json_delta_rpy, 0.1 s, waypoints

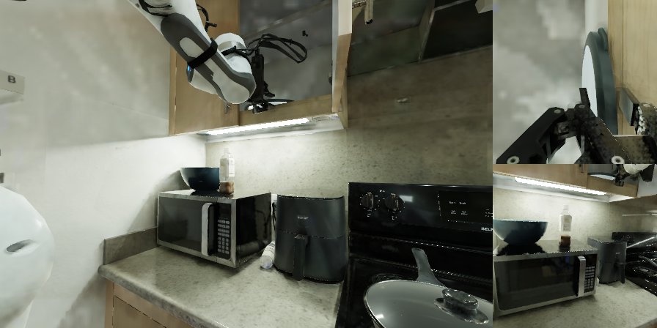R 696 -50 662, 93 -37 0, 0 1 -100, 37. Camera -28 -300 374, 90 44 5, 44 -90 1

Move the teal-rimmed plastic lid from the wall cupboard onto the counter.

{"arm": {"position": {"x": 0.5, "y": 1.5, "z": 2.0}, "rotation": {"roll": -0.2, "pitch": -0.3, "yaw": -0.4}, "grip": 0.41}}
